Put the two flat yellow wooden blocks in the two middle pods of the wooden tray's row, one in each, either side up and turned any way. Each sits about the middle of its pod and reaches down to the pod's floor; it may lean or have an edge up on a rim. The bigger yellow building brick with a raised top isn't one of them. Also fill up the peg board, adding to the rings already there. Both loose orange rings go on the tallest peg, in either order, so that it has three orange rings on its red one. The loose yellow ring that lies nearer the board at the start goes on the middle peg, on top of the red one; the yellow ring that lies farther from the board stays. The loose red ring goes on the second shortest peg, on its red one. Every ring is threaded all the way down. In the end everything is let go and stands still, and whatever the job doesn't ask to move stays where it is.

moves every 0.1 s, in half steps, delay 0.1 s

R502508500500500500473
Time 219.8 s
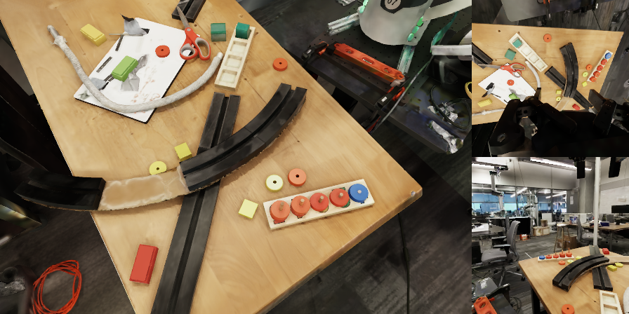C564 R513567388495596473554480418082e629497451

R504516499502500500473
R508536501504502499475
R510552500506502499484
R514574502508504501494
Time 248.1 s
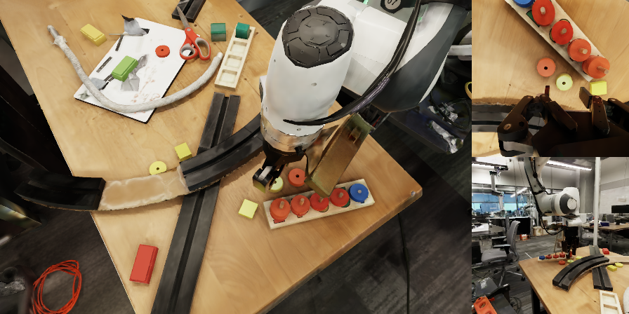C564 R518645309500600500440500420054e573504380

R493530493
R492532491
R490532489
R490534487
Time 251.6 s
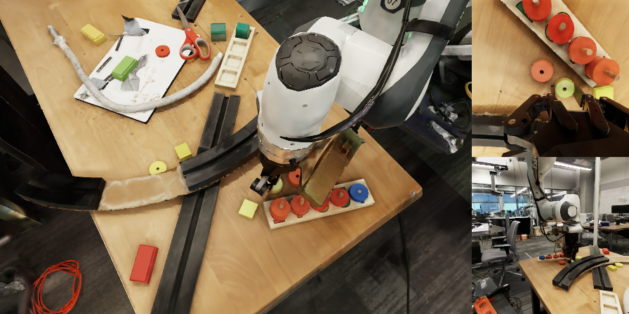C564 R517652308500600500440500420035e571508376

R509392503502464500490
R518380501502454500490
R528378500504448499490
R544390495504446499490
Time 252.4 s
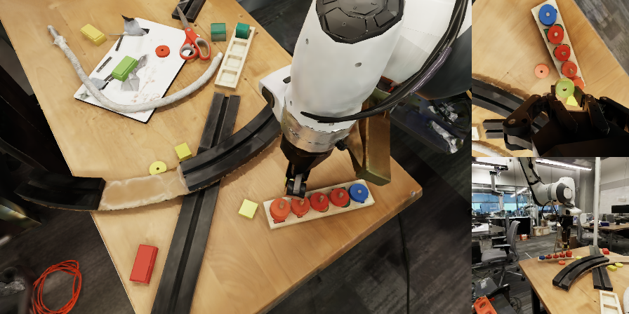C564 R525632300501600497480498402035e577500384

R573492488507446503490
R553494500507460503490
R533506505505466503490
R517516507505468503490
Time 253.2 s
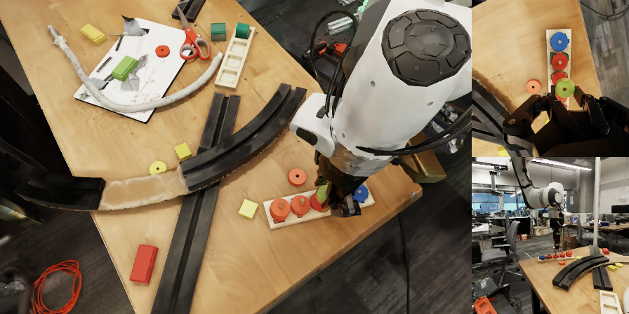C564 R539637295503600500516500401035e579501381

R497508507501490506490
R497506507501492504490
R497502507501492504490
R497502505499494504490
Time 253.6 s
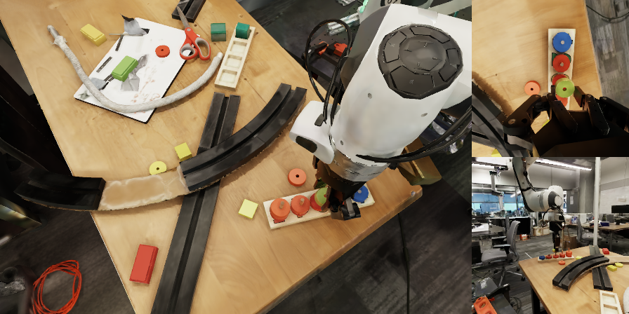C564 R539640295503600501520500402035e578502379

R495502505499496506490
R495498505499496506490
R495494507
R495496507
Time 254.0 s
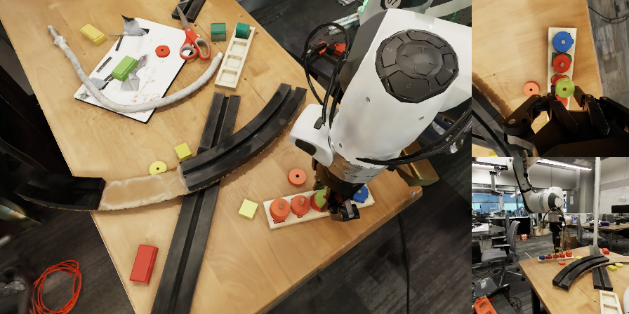C564 R539641295502600500521500402035e577503379

R497496507
R497496507
R497494507
R497496509
R497496509
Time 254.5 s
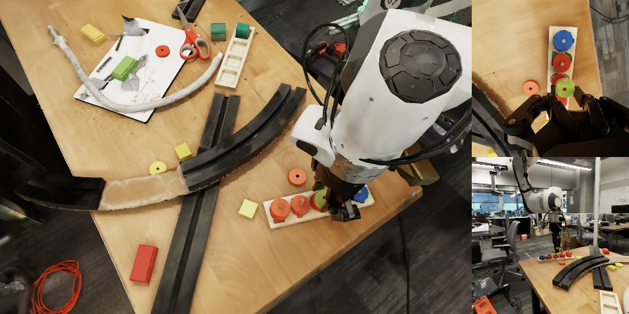C564 R539641295501600500523500403035e577503379

R497496509
R499496508
R498496512
R496498515
R496496515
R496496515
R496496515
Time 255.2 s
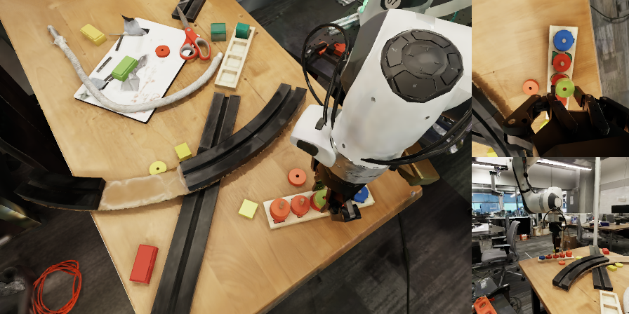C564 R539641295501600500523500403035e577503379

R496496515
R496496515
R496496515
R496496515
R496496515
R497496517
R497496517
R497496517
R497496517
R497496517
R497496517
R497496517
R497496517
R497496517
R497496517
R497496519
R497496519
R497496519
R497496519
R497496519
R497496519
R497496519
R497496519
R497496519
R497496519
R497496519
R497496519
R497496519
R497496519
R497496519
R497496519
R497496519
R497496519
R497496519
R497496519
R497496521
R497496521
R497496521
R497496521
R497496521
R497496521
R497496521
R497496521
R497496521
R497496521
R497496521
R497496521
R497496521
R497496521
R497496521
R497496521
R497496521
R497496521
R497496521
R497496521
R497496521
R497496521
R497496521
R497496521
R497496521
R497496521
R497496521
R497496521
R497496521
R497496521
R497496521
R497496521
R497496521
R497496521
R497496521
R497496521
R497496521
R497496521
R497496521
R497496521
R497496521
R497496521
R497496521
R497496521
R497496521
R497496521
R497496521
R496494515
R498492511
R498492511
R498492511
R498492511
R498492511
R498492511
R498492511
R498492511
R498492511
R498488511
R498484511
R498484511
R498484511
R498484511
R498484511
R498484511
R500486510
R502488510
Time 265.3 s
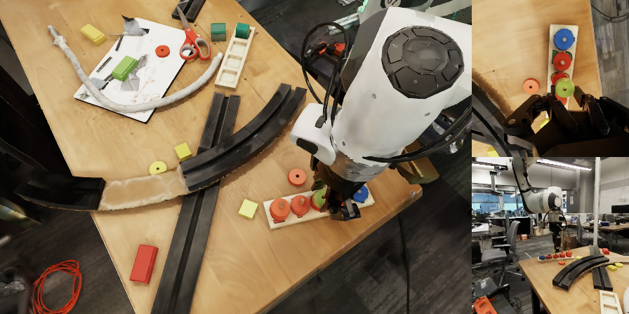C564 R538641295500600499523499403035e578502379

R503492508
R505496505
R502500502
R502502500
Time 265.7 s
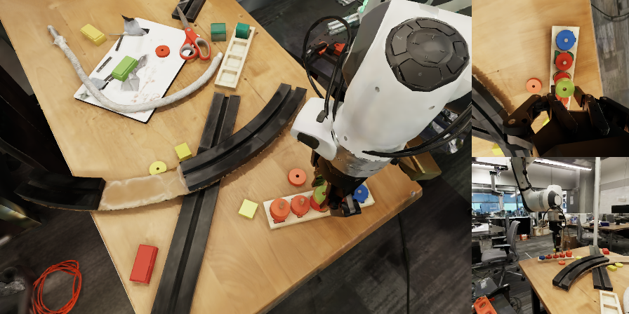C564 R538639296500600500522500403035e578501381

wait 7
R500508498
R499514496
R499514496
R499514496
R499512496
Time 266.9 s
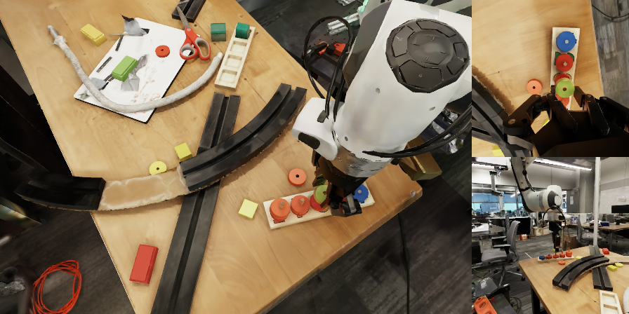C564 R539640297500600501522501402035e578502381

R499510494
R497506494
R497504492
R497502492
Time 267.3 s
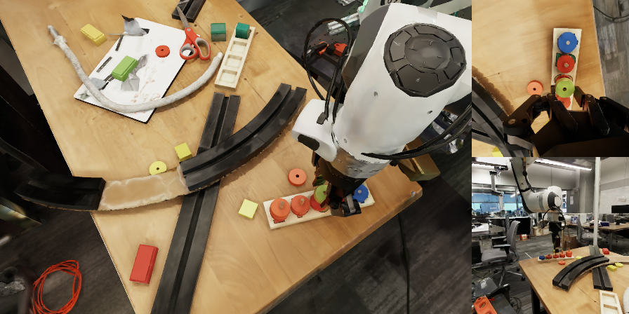C564 R539641297500600501522501403035e578502380

R496500490
R497500492
R497500494
R497500496
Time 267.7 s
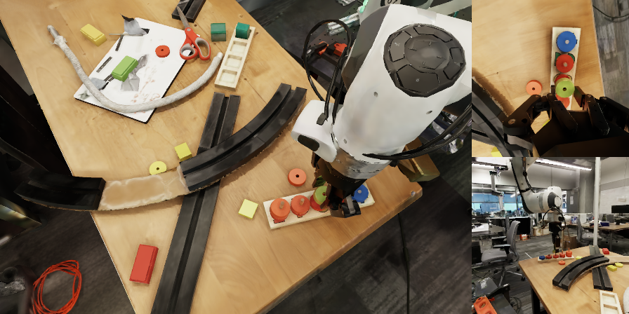C564 R539641296500600500522500403035e578502380

hold
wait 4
R500506500
R500512502
R500514502
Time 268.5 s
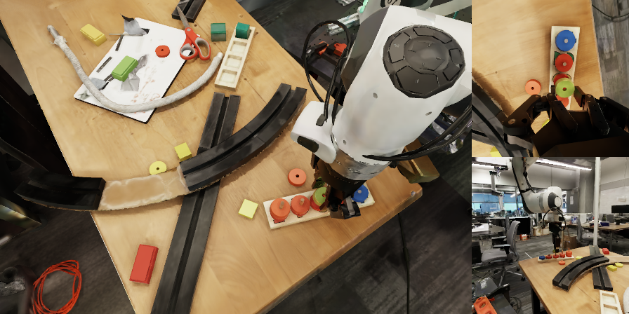C564 R538641296500600500522500403035e578502380

R500516502
R498518502
R498514500
R498516500
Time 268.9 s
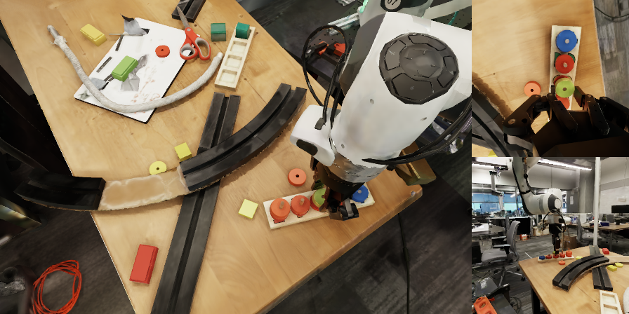C564 R539643296500600500522500403035e577503378

R498516500
R498514500
R496508501
R496504501
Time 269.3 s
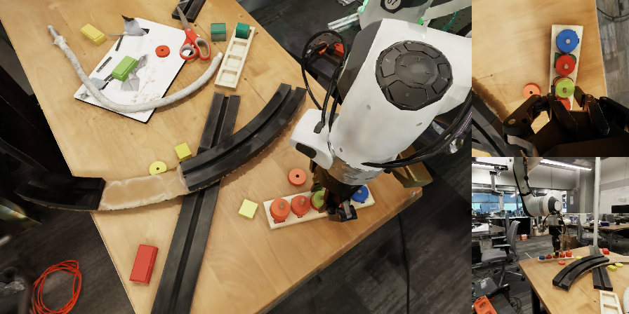C564 R539646296500600500522500403035e576504377

R496500501
R496500503
R496500503
R496500503
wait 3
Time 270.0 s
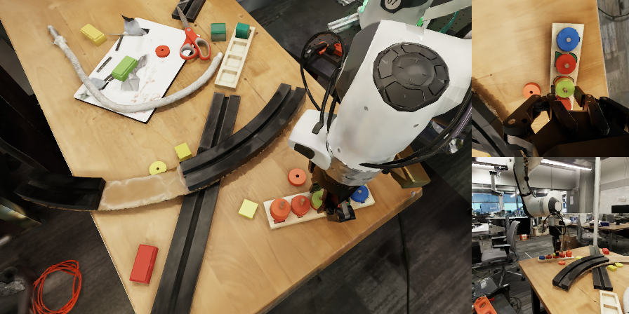C564 R538646296500600500522500402035e576504377

hold
hold
R502500500500500500518
R502498500500500500518
R502490500500500500518
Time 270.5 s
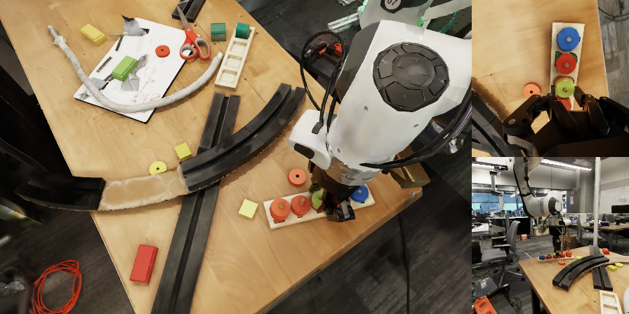C564 R538646296500600500522500403038e576504377

R502482502500500500512
R500464502500498500500
R500444502502496498500
R501430506502480498500
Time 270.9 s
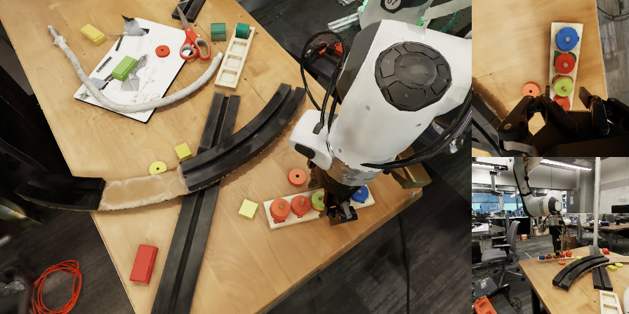C564 R538645295500600500522500403053e577504378

R502422514504464497500
R502422524504450497500
R501424532503446495500
R497434545503442495500
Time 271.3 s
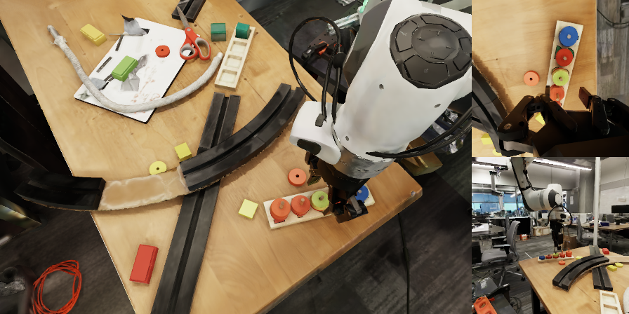C564 R537636294498600499537500407053e578501381

R493444558505442495500
R493462568505442495500
R492476574503442495500
R494494574503442495500
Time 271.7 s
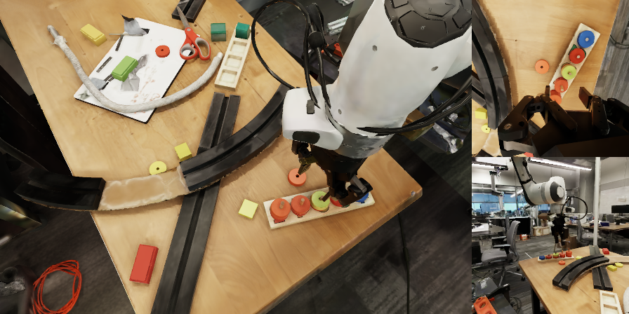C564 R533630299498600500561501421053e579498386

R497508571503442493500
R501524557501442494500
R503534544499440494500
R507540529497444496500
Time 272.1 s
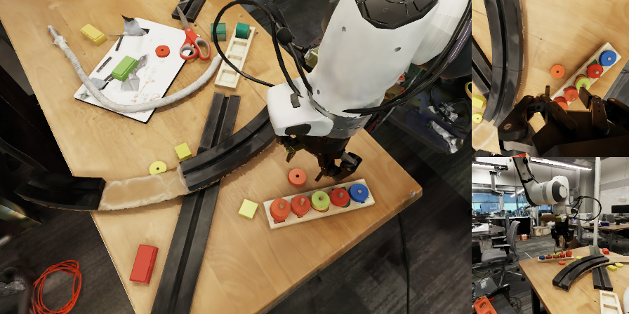C564 R530632308499600502581502441053e578497389

R509542517497448496500
R510540511497456496500
R507536507497468496500
R505528505498478498500
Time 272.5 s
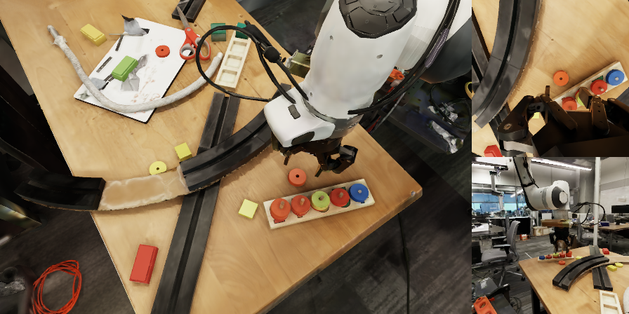C564 R530638310499600502592501461053e576498388

R503524504498484498500
R503520504498486498500
R503516504498488498500
R503516504498490498500
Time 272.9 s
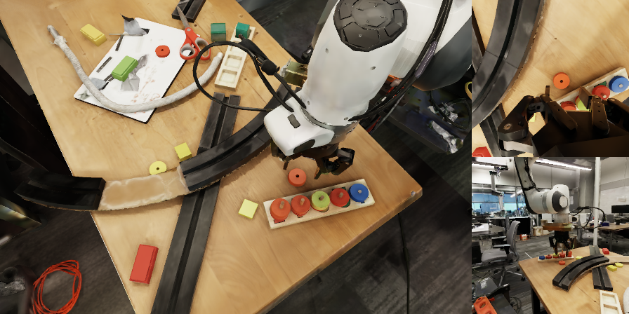C564 R531642310499600501594501467053e574500387

R503516504498492498500
R503512504498494498500
R503506504498494498500
R501502504498494498500
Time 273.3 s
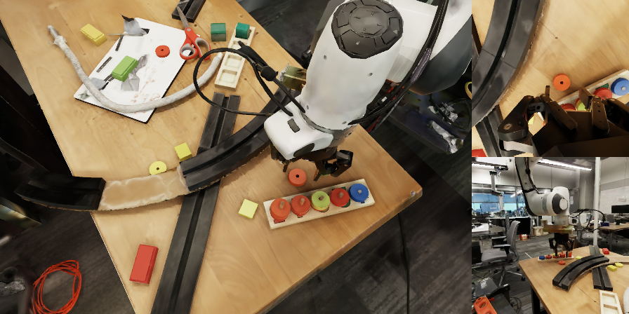C564 R531644310499600501595501468053e573500386

R501500504498494498500
R501498506
R501498506
R503500506
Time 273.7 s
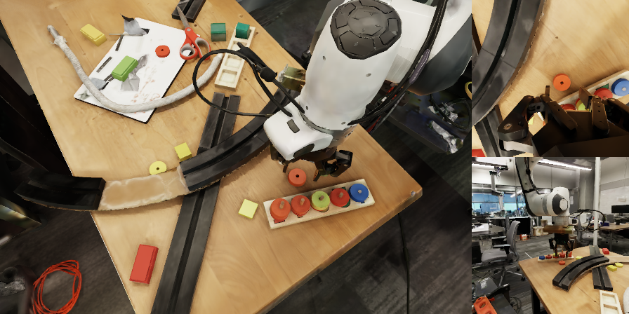C564 R531645310499600501595501470053e573501386

R503500504
R505498503
R504498501
R502496502
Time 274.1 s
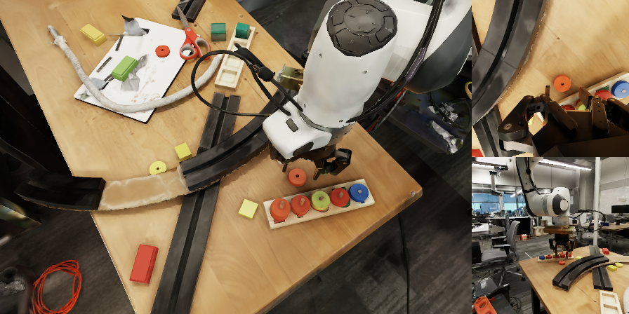C564 R531645311500600500596500471053e573500386

hold
R500496500
R500496500
R500496500
R500496502
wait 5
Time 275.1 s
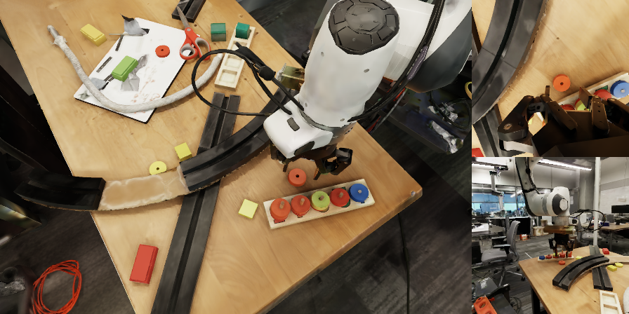C564 R531644311500600500596500471053e573500386

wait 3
R500506500
R498510500
R498520500
R498530500
R496534499
R495538497
R495538493
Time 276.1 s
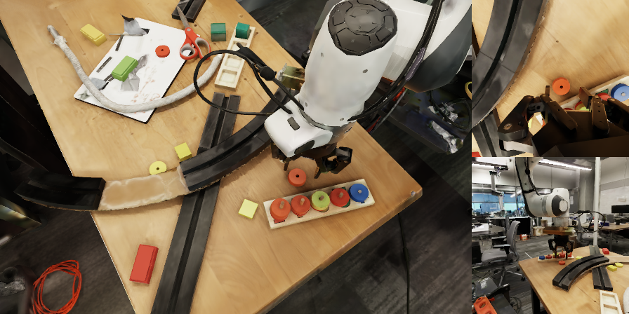C564 R531646312500600500596500471053e572501386

R495538493
R492534491
R492532491
R492530491
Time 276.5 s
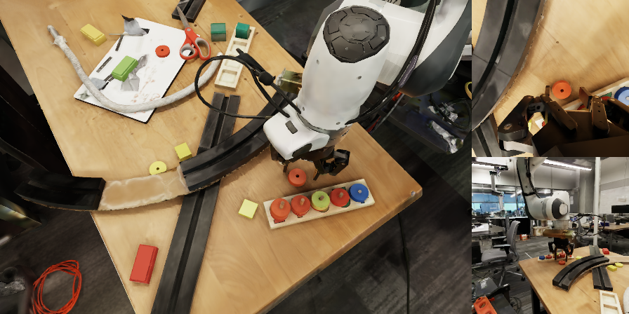C564 R532649312501600500596499471053e571502385

R492526489
R492522489
R492518489
R492516489
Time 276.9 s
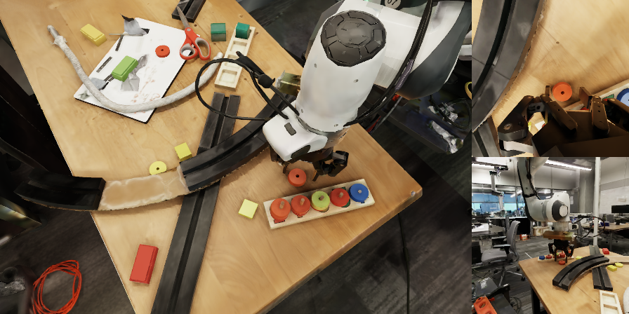C564 R532651313501600500596499470053e570503384

R492516489
R492514489
R494512489502500502460
R494506491502500502460
